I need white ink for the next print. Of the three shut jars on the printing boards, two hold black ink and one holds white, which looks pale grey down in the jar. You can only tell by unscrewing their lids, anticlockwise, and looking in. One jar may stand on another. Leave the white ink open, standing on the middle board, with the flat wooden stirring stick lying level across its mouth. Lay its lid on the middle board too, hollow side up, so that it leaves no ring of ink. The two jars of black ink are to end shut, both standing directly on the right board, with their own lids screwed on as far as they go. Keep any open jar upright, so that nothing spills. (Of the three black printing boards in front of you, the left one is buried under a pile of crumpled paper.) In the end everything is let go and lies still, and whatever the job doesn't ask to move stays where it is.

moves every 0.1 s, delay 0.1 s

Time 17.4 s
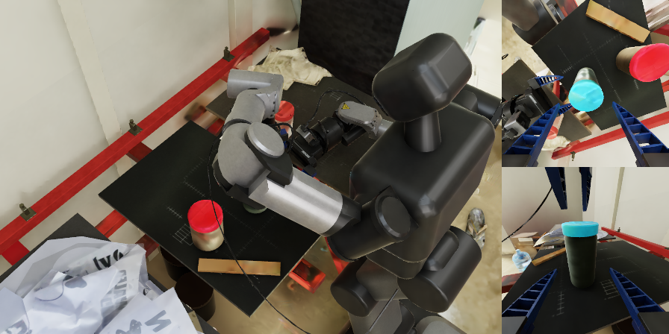C553 R515802470421511440439501580102e631785486 L504774459500600500406500465101e499688395

R496500493500497501500
R496500494
R496500494500497500500
R495501494e494497508
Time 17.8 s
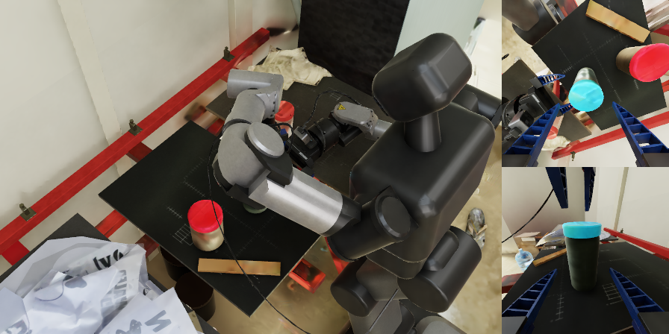C553 R514802468423511438437500578102e629785487 L504774459500600500406500465101e499688395

R496500496e497497508
R499502498
hold
hold
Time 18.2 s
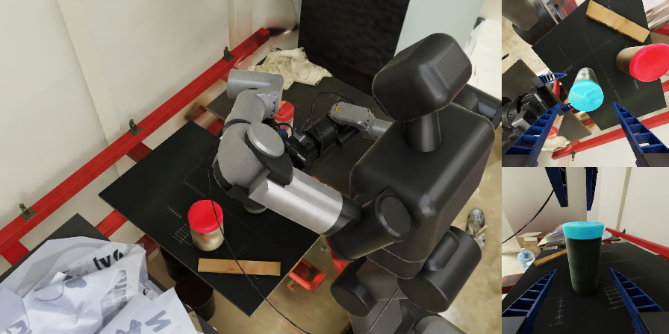C553 R513802466424511436436500577102e628784488 L504774459500600500406500465101e499688395

hold
R495501497 L500504500
R491502493 L500509501
R488502490 L499512501
R491501492 L499510500
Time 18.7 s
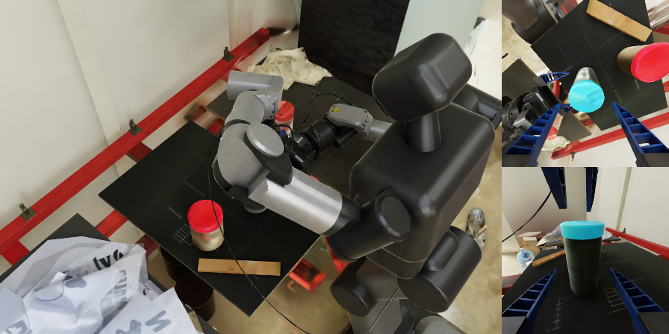C553 R510803465424511436436500577102e626785488 L503776459500600501406500465101e499688396

R491501492 L500510499
R490502491 L500510500
R488502489e491498504 L500511499
R491501492e494497506 L500508500
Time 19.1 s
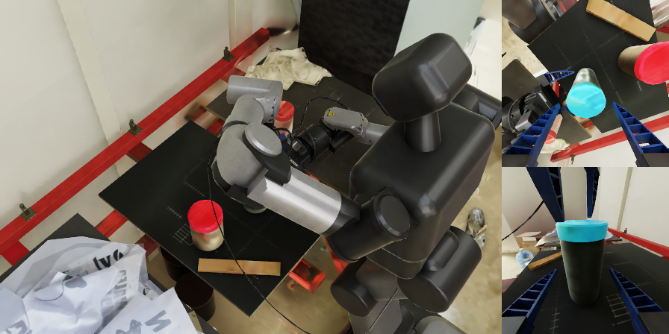C553 R506803461423510437436500577102e623785487 L503780459500600501406500465101e498690397

R493503492 L500509499
R491503491 L500511500
R492501492 L500510499
R494500494 L500507499
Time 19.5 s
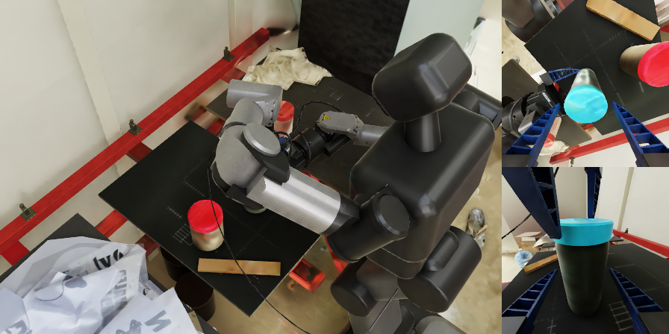C553 R503804458424511436436500577102e621784488 L503783459500600501406500465101e498691397

R494500495 L500506500
R496500495e497497507 L500505500
R498500497e499496509 L501504500
R500502499501499500460 L500502500499501500460
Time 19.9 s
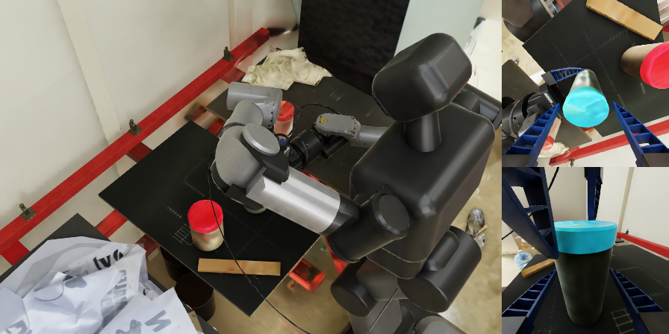C553 R501804457423510436436500577102e619784488 L503785459500600501406500465101e497692398

R500501499500499500460 L500502499499501500460
R500500500500499500460 L500501500500500500460
R501500500500500500460 L500501500500500500460
R501500500500500500460 L500501500500500500460
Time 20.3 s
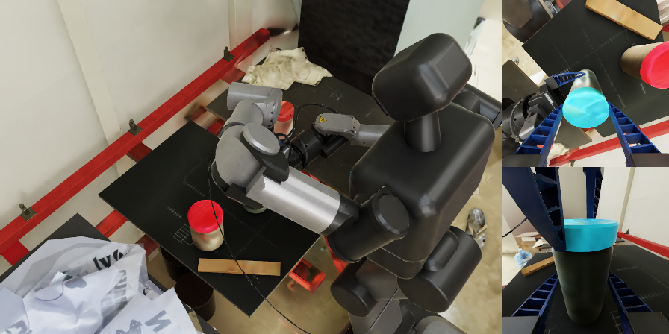C553 R501804457424511436436500577079e619783490 L503785459500600500406500466081e497692398

R501500499500500500460 L500501500500500500460
R500500500 L500500500500492500490
L500499500500483500490
L500499500500465500490
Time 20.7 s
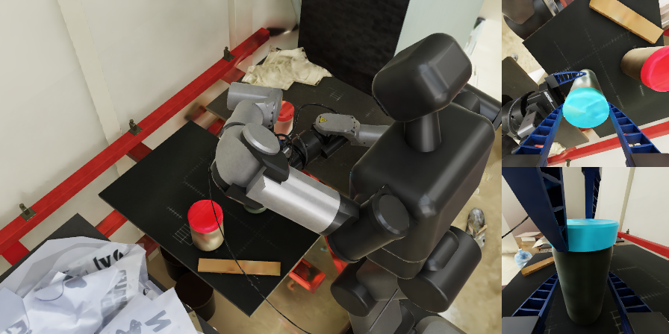C553 R501804457424511436436500577079e619784490 L503785459500600500409500458081e498691398

L500499500500450500490
L500499500500445500490
L500499500500446500490e504495503
L500499500500446501490e504496503
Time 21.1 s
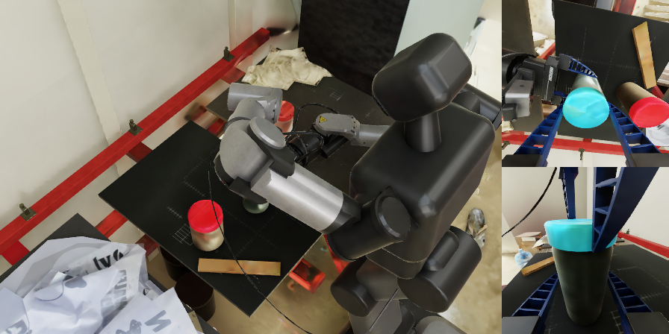C553 R501804457424511436436500577079e619783490 L503785459500600500461500408081e500688399

Re501497507 L500499500500446500490
Re501497507 L500493500500466500490
L500487500499486500490
L500484501500492500490
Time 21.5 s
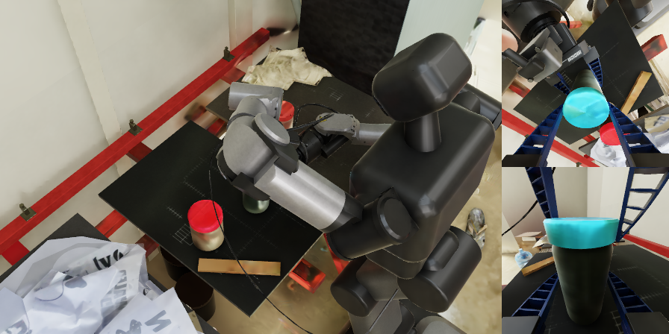C553 R501804457424511436435500576079e619783491 L503783459500600500523500403081e502686399

L500489501500494501490
L500489501
L500488501e498501496
L500487502e497501495
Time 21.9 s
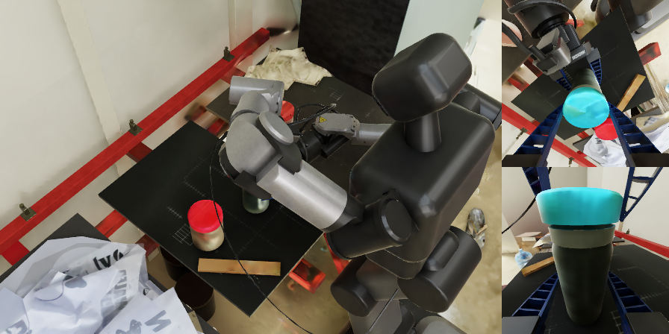C553 R501804457424511436436500576079e619783491 L503779459500600499528500404081e503684399

L500489502
L500491501
L500490501
Re501497505 L500490501
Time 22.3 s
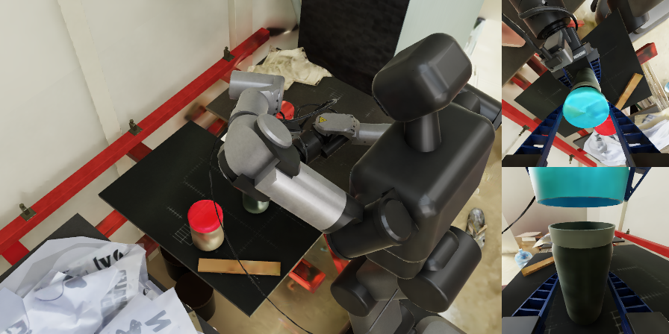C553 R501804457424511436436500576079e619783492 L503776459500600499528499404081e502684398

Re501497506 L499491501
L500492502
L500493502
L500493501
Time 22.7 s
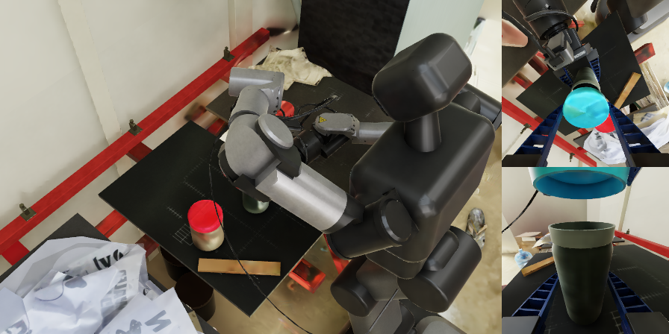C553 R501804457424511436436500576079e620782493 L503773459500600499528500404081e502684397

L500493501
L500493501
L500494501
L500494501
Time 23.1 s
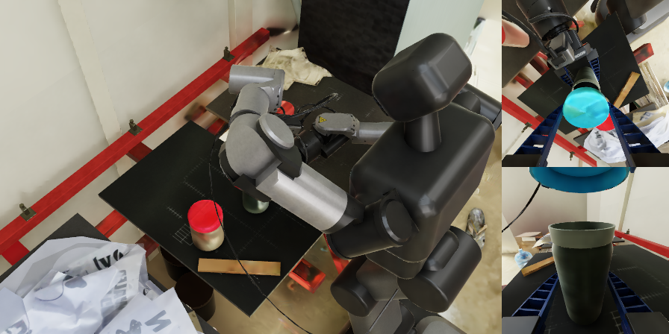C553 R501804457424511436436500577079e620782493 L503771459500600499528500404081e503683397

L500494501
L500494502
L500494501
L500494501
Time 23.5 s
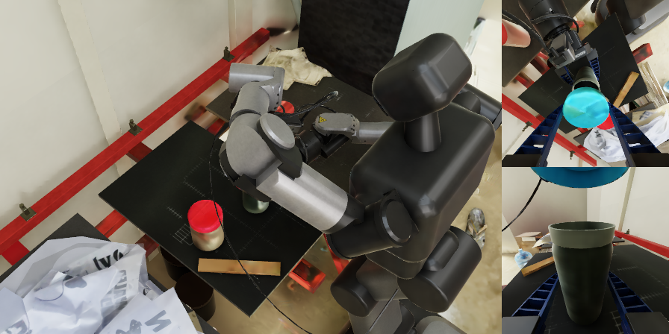C553 R501804457424511436436500576079e620782493 L503770459500600500528500404081e503683396

L500494501
L500494501
L501495501
L501496501
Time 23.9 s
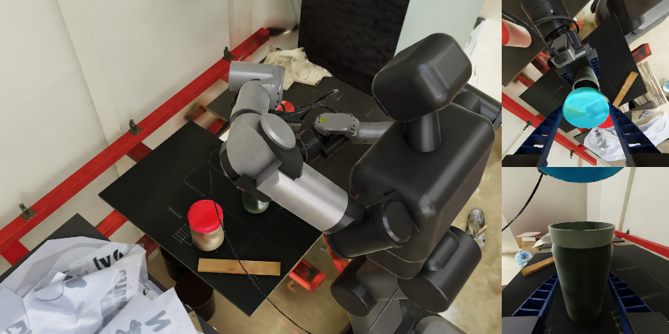C553 R501804457424511436436500576079e620782493 L503768459500600500528500404081e503682396

L500497501
L500498501
L500498501
hold
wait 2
